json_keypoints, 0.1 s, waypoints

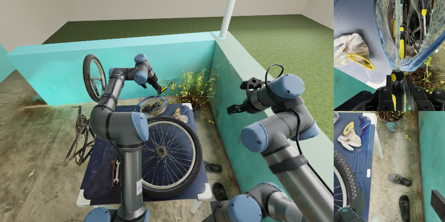R 375 -358 414, 46 1 -89, 3 -100 1, 87. L 791 22 216, 5 -33 -94, 85 51 -13, 19. Camera -88 15 969, 67 -4 -74, -7 -100 -2
{"right": {"points": [320.2, -359.4, 520.3, 373.7, -304.8, 413.4, 377.1, -412.1, 414.2]}, "left": {"points": [784.7, 61.7, 329.1, 807.2, 32.3, 213.3, 773.9, 12.4, 218.5]}}

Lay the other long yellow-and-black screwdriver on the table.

{"left": {"points": [776.9, 92.3, 329.2, 791.2, 58.1, 214.6, 774.2, 47.9, 217.2]}}
